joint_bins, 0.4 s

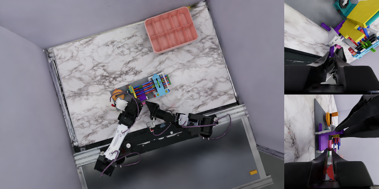R joints 63 104 19 72 8 -75, 231 19 77, 57 79 -23, 32 4 95, 12. L joints -42 83 61 -49 -4 -89, 222 78 117, 28 -16 -95, 69 -65 32, 14. Camera 228 49 1462, 5 -1 -100, -29 -96 0

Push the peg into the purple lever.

129 130 131 128 129 128 0 128 128 128 128 128 128 0
